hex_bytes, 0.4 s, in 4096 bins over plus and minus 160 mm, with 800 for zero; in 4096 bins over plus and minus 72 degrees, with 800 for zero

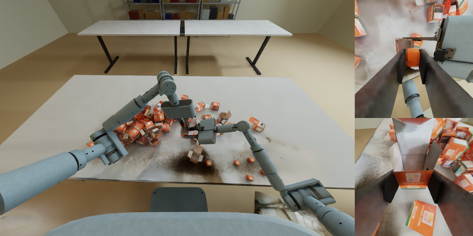R 58 617 345, -82 55 19, 23 1 97, 47. L 43 532 348, 31 95 -7, 92 -32 -21, 23. Base. Camera 717, -1 80 60, 100 1 0

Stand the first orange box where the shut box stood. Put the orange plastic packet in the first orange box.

8008008008008008007F48166A286F88B8047FAC17800800800
